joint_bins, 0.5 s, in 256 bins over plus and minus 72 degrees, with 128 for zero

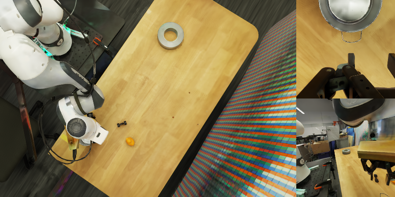R joints -38 13 12 -137 -3 151 -76, 453 -221 125, 1 1 -100, -78 62 0, 44. Camera 659 -69 1429, -7 9 -99, 79 61 -1

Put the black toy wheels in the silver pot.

139 140 128 138 123 130 135 136
